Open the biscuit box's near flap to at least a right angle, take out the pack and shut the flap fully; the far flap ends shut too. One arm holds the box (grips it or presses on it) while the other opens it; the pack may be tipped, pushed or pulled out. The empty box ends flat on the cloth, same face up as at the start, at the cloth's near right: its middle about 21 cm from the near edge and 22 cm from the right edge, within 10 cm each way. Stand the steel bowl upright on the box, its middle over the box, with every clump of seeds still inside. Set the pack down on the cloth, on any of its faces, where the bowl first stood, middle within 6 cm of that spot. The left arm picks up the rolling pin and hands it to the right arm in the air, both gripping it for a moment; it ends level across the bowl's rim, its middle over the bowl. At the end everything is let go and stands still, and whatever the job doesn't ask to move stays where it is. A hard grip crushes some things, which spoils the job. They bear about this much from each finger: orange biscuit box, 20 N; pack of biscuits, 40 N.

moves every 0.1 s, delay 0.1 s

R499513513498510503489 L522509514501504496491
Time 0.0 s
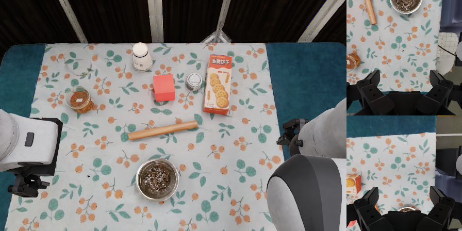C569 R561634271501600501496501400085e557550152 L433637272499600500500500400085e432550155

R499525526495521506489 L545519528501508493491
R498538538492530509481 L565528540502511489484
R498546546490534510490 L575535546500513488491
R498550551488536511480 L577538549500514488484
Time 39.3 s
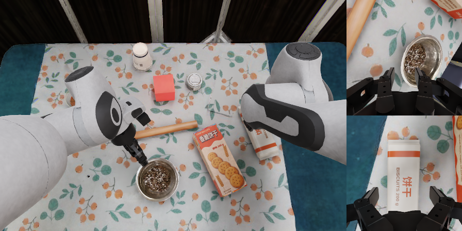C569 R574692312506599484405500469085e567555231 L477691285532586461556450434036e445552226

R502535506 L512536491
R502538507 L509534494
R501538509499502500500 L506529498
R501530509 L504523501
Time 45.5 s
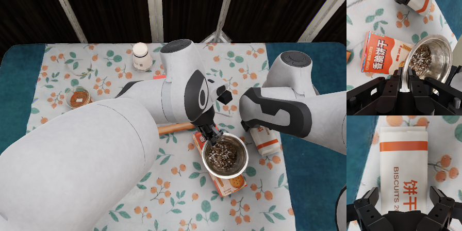C569 R576707316503598482405497469085e570564241 L530681296533586462555450434009e460560233

R503503506502499497460 L500504502
R503502505502499497460 L499501502
R502502504502499497460 L498499501
R502502504502499497460 L498498500
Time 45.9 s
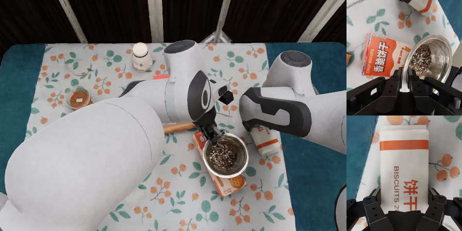C569 R576707316503598482405497469067e571564242 L531683297531587461556450434009e462561234

R502492503502499497460 L499498499
R502481502502499497490 L499498498
R502471501502499497490 L500498498
R501461499502499497490 L500498498
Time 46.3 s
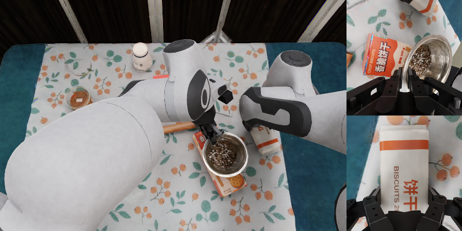C569 R576707316503598482405497469067e570564242 L530683297531587462556450434009e462561234

R500455497501499497490 L499498498
R498453495 L499498499
R497453492 L499498499
R495455491 L499498499
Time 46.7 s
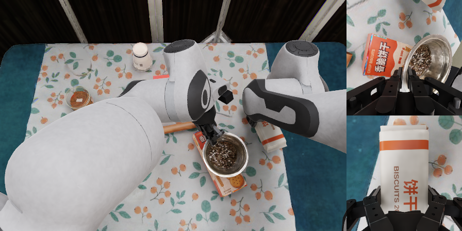C569 R578697318505598483405500468067e569560237 L530683297531587462556450434009e462561234

R495466491 L499499499
R496478490 L499499498
R496488490 L499500498
R496494490 L499500498
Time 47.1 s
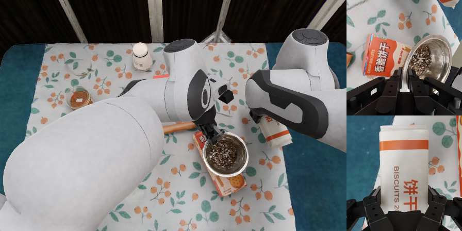C569 R577688318506598483405500468067e567556232 L531682297532587462556450434009e462561234

R496495491 L499500498
R496495493 L499500499
R497494494
R498494496
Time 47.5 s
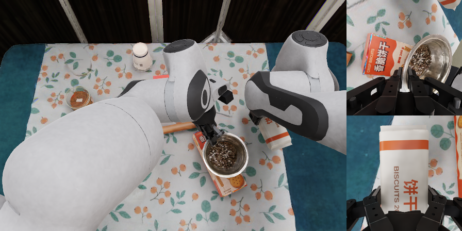C569 R577688316506598482405500468067e567556231 L530682297531587462556450434009e462561234

R500496498
R501498500
R502501501
R502503502
